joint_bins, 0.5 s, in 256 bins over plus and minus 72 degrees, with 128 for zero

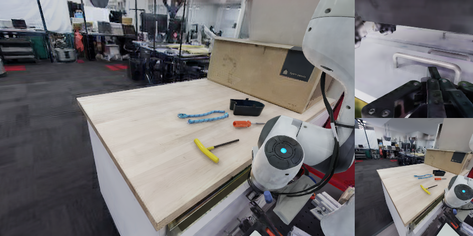R joints -10 16 32 -165 -86 141 106, 246 43 -106, 16 -49 -86, 5 87 -49, 0. Camera 108 563 397, 68 -55 -48, -59 -80 9

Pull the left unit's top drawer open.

129 127 129 125 127 128 132 0
